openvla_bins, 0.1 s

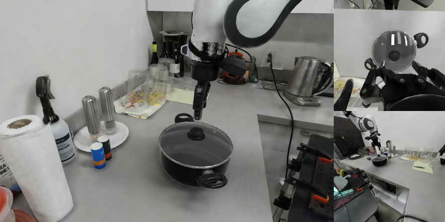R 101 9 577, -1 89 46, -32 43 -84, 88. Camera 500, 2 -88 -48

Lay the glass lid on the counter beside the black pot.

128 128 128 128 128 128 255
